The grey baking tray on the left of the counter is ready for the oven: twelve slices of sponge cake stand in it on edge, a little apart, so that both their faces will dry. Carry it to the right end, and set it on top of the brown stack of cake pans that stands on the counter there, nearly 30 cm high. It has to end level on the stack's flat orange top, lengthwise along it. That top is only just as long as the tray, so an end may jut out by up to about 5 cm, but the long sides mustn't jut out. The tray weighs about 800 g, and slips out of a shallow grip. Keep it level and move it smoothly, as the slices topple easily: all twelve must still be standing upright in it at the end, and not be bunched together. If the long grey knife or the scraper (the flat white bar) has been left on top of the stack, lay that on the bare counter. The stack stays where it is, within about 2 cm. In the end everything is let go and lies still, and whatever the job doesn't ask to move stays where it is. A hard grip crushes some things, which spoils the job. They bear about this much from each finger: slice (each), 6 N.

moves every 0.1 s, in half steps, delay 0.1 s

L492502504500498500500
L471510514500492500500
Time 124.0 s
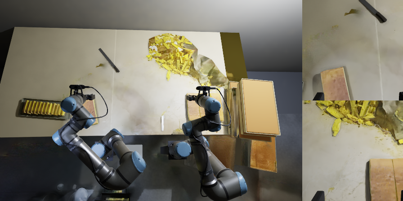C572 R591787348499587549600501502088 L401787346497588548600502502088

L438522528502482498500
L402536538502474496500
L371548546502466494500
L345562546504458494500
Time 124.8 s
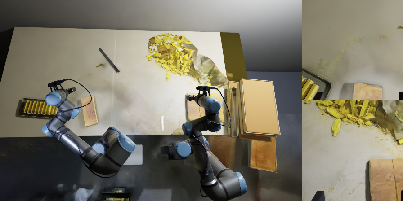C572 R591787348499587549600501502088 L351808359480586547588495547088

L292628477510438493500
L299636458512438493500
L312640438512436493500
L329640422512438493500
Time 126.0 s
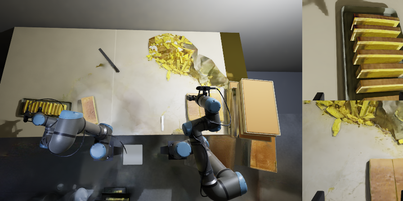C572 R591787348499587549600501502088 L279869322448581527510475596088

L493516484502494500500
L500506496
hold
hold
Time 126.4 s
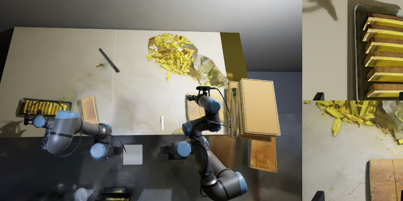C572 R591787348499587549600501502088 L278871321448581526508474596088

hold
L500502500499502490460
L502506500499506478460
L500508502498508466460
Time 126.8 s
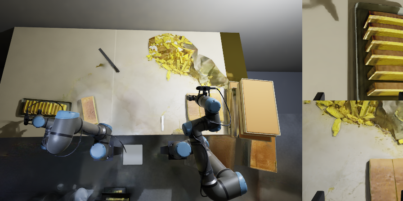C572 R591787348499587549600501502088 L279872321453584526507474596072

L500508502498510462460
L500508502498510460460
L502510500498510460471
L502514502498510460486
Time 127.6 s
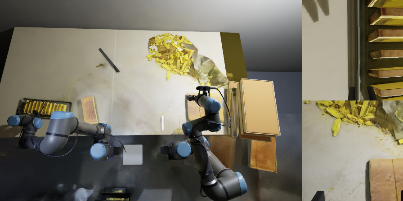C572 R591787348499587549600501502088 L280877321498597526506474596017

L500518506500504492500
L500516506
L498514506
L500516506
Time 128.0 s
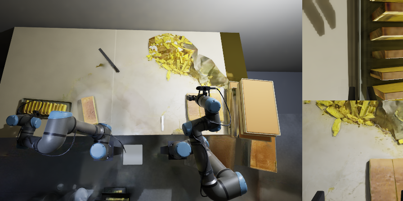C572 R591787348499587549600501502088 L279880322501597526507474596017

L502514506
L502514506
L502512504
L502512504
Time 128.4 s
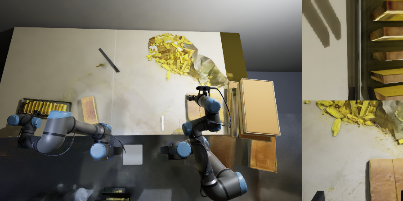C572 R591787348499587549600501502088 L279882322501597526507474596017

L502510504
L502508504
L502508502
L502508502
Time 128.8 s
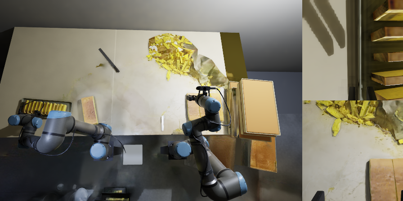C572 R591787348499587549600501502088 L279883323501597526507474596017

L502508502
L500508504
L502508504
L502508504
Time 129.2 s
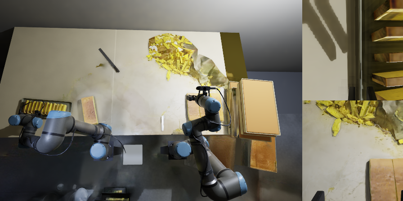C572 R591787348499587549600501502088 L280884323501597526507474596017

L502506502
L502508504
L502506502
L500506504
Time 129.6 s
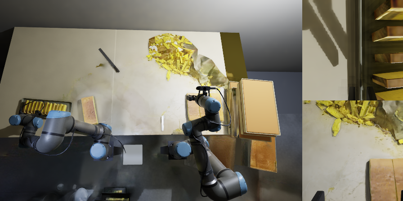C572 R591787348499587549600501502088 L280885323501597526507474596017

L500506502
L500506502
L500504502
hold
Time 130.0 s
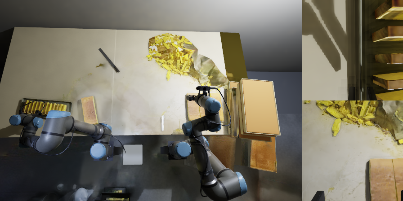C572 R591787348499587549600501502088 L280886323501597526507474596017

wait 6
L500502500
L500504502
L500504502
L500504502
L500504502
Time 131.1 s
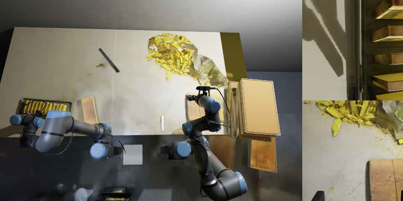C572 R591787348499587549600501502088 L280887324501597526507474596017

L500506502
L500506502
L500506500
L500506502
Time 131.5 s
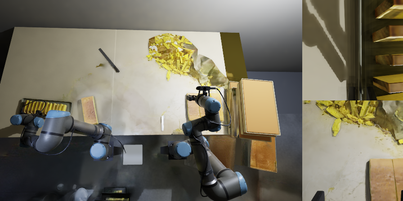C572 R591787348499587549600501502088 L280888324501597526507474596017

L500506502
L500504502
L500504500
L500504502
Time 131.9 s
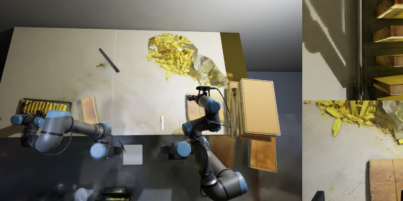C572 R591787348499587549600501502088 L280889324501597526507474596017

L500506502
L500504502
L500504500
L500504500
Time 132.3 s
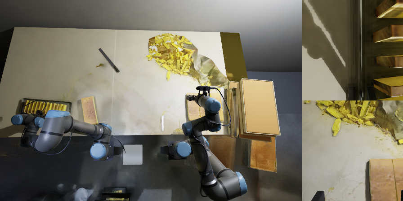C572 R591787348499587549600501502088 L280890325501597526507474596017

L500506502
L500506502
L500506502
L500504500
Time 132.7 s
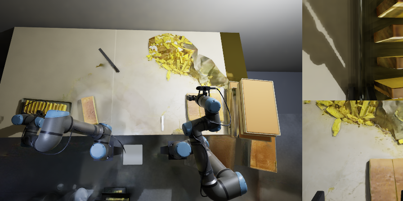C572 R591787348499587549600501502088 L280891325501597526507474596017

L500504502
L500500500
hold
L500498498
L500496500
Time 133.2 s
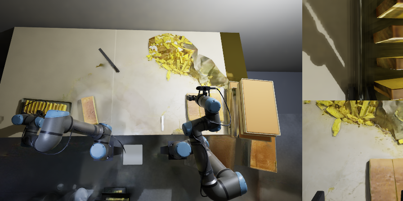C572 R591787348499587549600501502088 L280891325501597526507474596017

hold
L498496500500500500484
L498496500500500502484
L498496500500500502485
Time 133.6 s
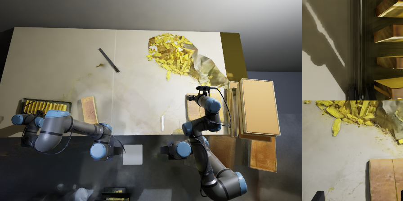C572 R591787348499587549600501502088 L280891325502597526507474596005

L498496500
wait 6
L498498500
L498494500
L500486500502500500496
L500478500506500500496
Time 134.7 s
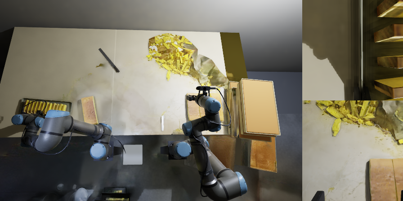C572 R591787348499587549600501502088 L280889325501597526507474596005

L498468500
L498464498
L500464498
L498468500
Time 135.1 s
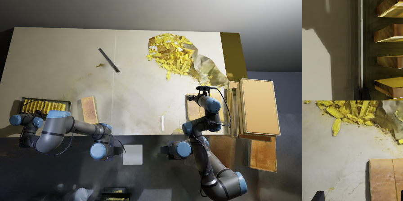C572 R591787348499587549600501502088 L280883325501596528507472596005

L498478500
L498484500
L500492498
L498494498
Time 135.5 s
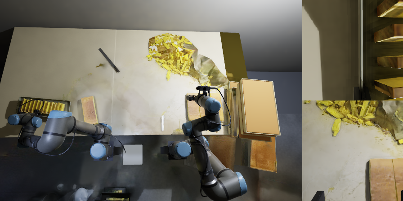C572 R591787348499587549600501502088 L280880325501596528507472596005

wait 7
L502498502
L504496504
L510492507500502500496
L517490509
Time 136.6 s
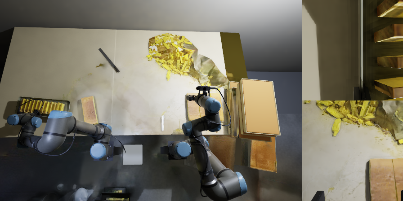C572 R591787348499587549600501502088 L280879325501596528507472596005

L523486513500506498496
L527484514500506498496
L527482516500506500496
L525480514500506500496
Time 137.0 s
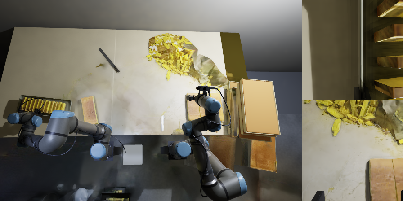C572 R591787348499587549600501502088 L284876327502596528510472595005

L527484514
L527484514498506498496
L525482514500504500496
L527486514500506500496
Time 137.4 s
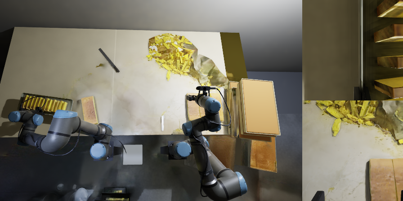C572 R591787348499587549600501502088 L288872330503596528513472595005

L529486514500506500496
L529488516500508500496
L531490514498508500496
L531492516500508500496
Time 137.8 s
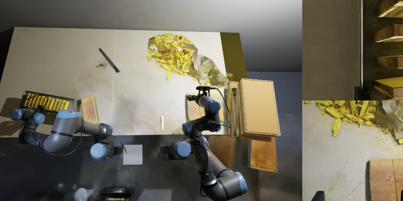C572 R591787348499587549600501502088 L292870332504596528517472594005

L531494516500506500496
L531496516500506498496
L533498518500508498496
L533498518500508498496
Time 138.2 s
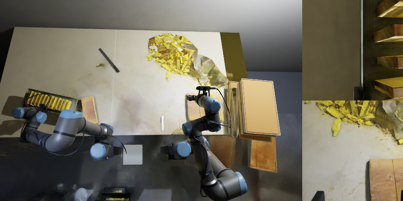C572 R591787348499587549600501502088 L297868335506596528520472594005

L533498516500508500496
L533500516498508500496
L533502518498508500496
L531504516500508500496
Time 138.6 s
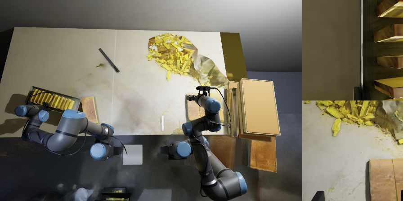C572 R591787348499587549600501502088 L302868338506596527525472593005

L533504516500508500496
L533502516500508500496
L533502518500508500496
L531502516500508500496
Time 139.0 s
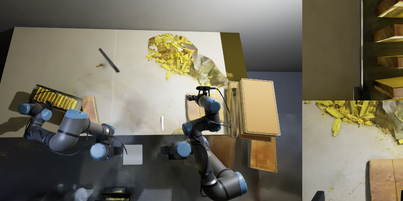C572 R591787348499587549600501502088 L308868341508596527529472591005

L531504518500508498496
L531502518500508498496
L533504516500508498496
L533502516500510500496
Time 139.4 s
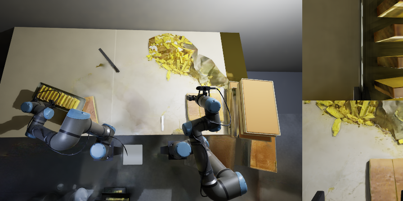C572 R591787348499587549600501502088 L313868344509596527534472590005

L533504516500508500496
L533502516500508500496
L533504516498508500496
L531502516498508500496
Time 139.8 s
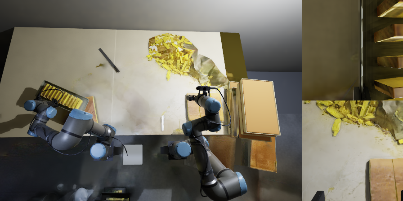C572 R591787348499587549600501502088 L318868347510596526538472588005

L531504516498508500496
L533502516500508500496
L533504516500510500496
L533502516500508500496
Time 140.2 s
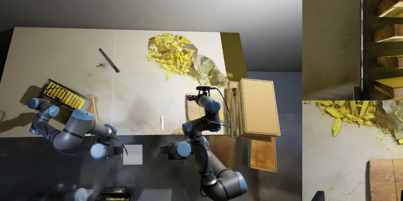C572 R591787348499587549600501502088 L323868350511596525543472586005

L531504516500508498496
L533502518500508498496
L533504516500508498496
L533502516500508500496
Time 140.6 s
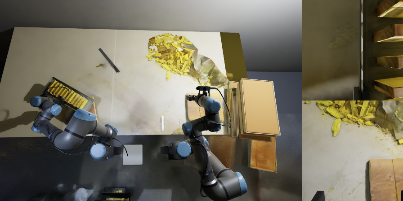C572 R591787348499587549600501502088 L328868353513596525547472584005

L533504514500508500496
L531502516500508500496
L533504516500508500496
L533502516500508500496
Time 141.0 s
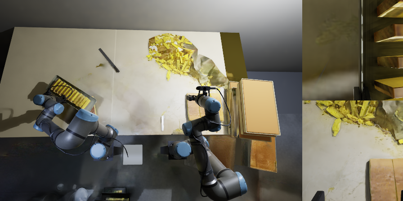C572 R591787348499587549600501502088 L333868355514596524551472581005

L533504516500508500496
L531502516500508500496
L533504516498508498496
R498502502 L533502514498508500496
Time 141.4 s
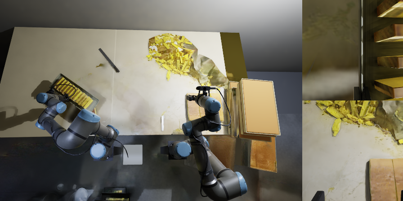C572 R591787348499587549600501502088 L339868358515596524555472579005

R496506502 L533502514498508500496
R490512507498500502493 L531502512500508500496
R487518509496500502493 L533504514500508498496
R483518511494500502493 L535504512500508498496
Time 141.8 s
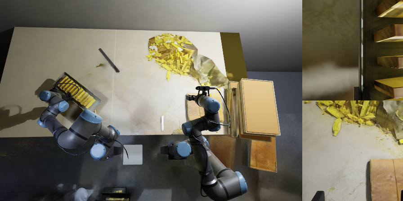C572 R590788349498588548600501502081 L344868361516596523558472576005

R483520511 L535504514500508500496
R483520511496498502500 L535504512500510500496
R483520511 L535502514500510500496
R483518509496498502500 L533502512500508500496
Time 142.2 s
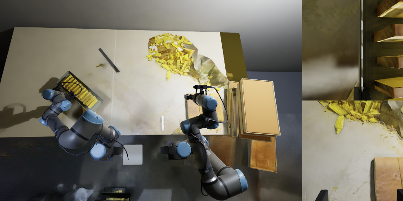C572 R587792351496589546600503503080 L350868363517596522563472573005

R483518509496500502494 L535502512500508500496
R485520511494500502494 L535504510500508500496
R483520511496500502495 L535504512498508498496
R483520511496500502500 L535504510498508498496
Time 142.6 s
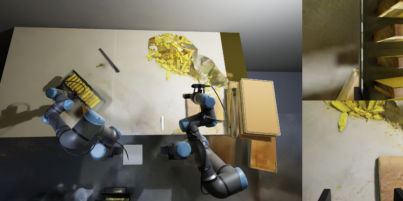C572 R584795353495590543600504503075 L355868366518596521566472570005

R483520511496500502500 L535502510498508498496
R483520511496500502500 L533502510500508500496
R483520511496498502500 L533504510500508500496
R483518509496498502494 L533504510500508500496
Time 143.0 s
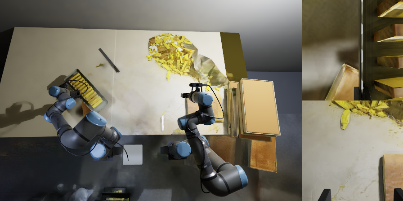C572 R581798355494591541600505503075 L361868368520596520569472567005

R485520511496498502494 L535504510500508500496
R485520509496500502494 L537504508500508500496
R483520511496500504500 L537504508500508500496
R483520511494500502500 L535502508500508500496
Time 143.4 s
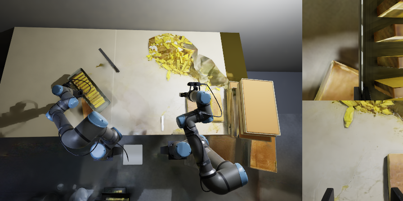C572 R578802356492592539600507503069 L366868369520596519572472563005

R483520511 L535502510500508500496
R485520509496500502500 L535502508500508500496
R483518509496500504494 L535504508498508498496
R483520511496500504494 L536504506498508498496
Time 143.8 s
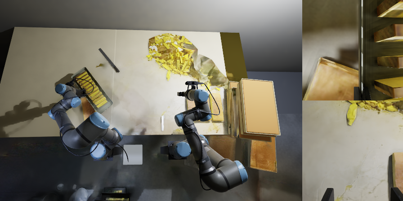C572 R575805358491593537600509503069 L372868371521596518575472560005

R485520511496500502495 L537502508498508500496
R485518511496498502500 L535502508500508500496
R483520509 L534502506500508500496
R483520511496498502500 L534504506500508500496
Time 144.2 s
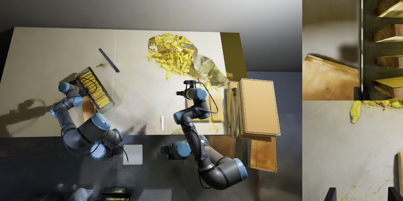C572 R572809360489593534599510504063 L378868373522596517578472556005

R483518511 L536504506500508500496
R483518511494500502493 L534504506500508500496
R483518509496500502493 L534504504500508500496
R483520509494500502493 L536502504498508500496
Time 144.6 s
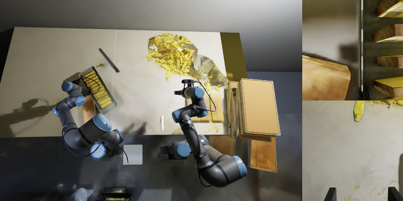C572 R569812362488594532599512504057 L384868374523596516581472552005

R485518511 L536502504498508500496
R483520511496500502500 L536502504498508500496
R483518511496498502500 L534502506500508500496
R483520509 L534502506500508500496
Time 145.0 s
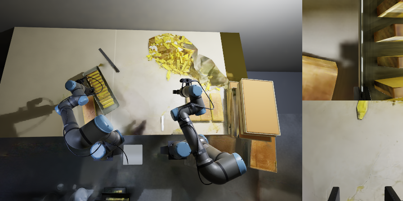C572 R567815364487595530599513503056 L390868375524596515583472548005

R483518511496498502500 L534502504500506500496
R483516511496500504493 L534502504500506500496
R483520509496500504493 L534504502500508498496
R485518511496500502494 L536504504500508498496
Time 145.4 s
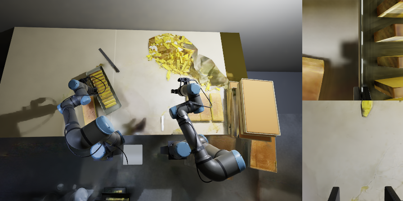C572 R564819366485595527599515504050 L395868376524596514585472545005

R485520511 L536504502500508498496
R483520511496500502500 L536504504498508500496
R483518509496500502500 L536504502498508500496
R483520509494500502500 L536504504498508500496
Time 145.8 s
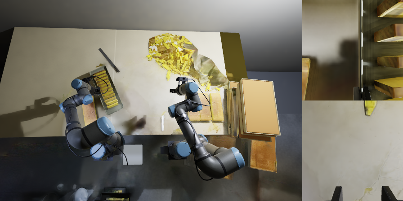C572 R561822367484595525599516504050 L402868377525596512587472540005

R483518511 L534504504500506500496
R483518511496498504493 L534504504500508500496
R483516511496498504493 L534504504500508500496
R485518509496498504493 L536504502498508500496
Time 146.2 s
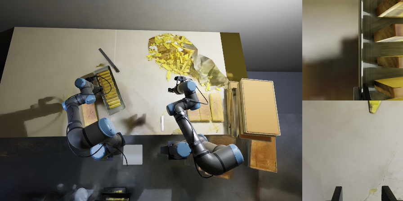C572 R558825369482596522598518504043 L407868378526596512589472536005

R483518511496500502500 L534504502498506500496
R483518511 L534504504500506500496
R483520511496500502500 L534504504500508500496
R483518511496500502500 L534504504500508500496
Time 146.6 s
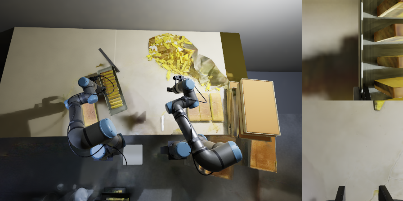C572 R555829371481596520598519504043 L413867379526596511590472532005

R483518511 L534506502498508500496
R483516511496500502494 L532504504498506500496
R483516511496498502494 L534504504498508500496
R483518511496498502494 L534506504500508500496
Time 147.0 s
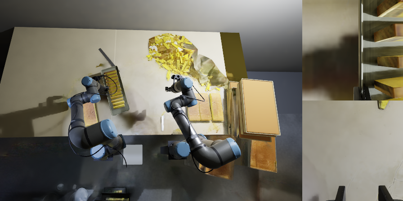C572 R552832373479596517598521503037 L419868379526596509592472528005

R483518511496498502500 L534506502500508500496
R483518511 L534506504500506500496
R481518511496500502500 L536508502498506498496
R483518511496500502500 L534506504498506498496
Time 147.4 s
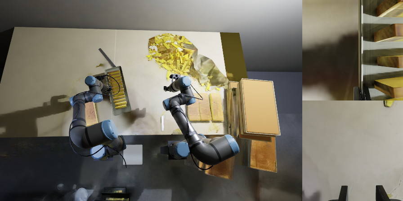C572 R550835375478596515598522504036 L425868380527596508593472524005

R483518509496500502495 L532506504500506500496
R483518509496500502494 L534506502500506500496
R483518511496500502495 L534508504500506500496
R483520511496500504500 L534510500498506500496
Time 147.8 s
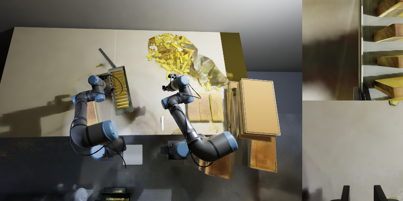C572 R547839376477596513597523503031 L431869381527596507594472521005

R483518511496498504500 L534510504498506500496
R483518511 L534508504498506500496
R485518511496498502500 L534508504500506500496
R483518511496500502494 L534508502500506500496
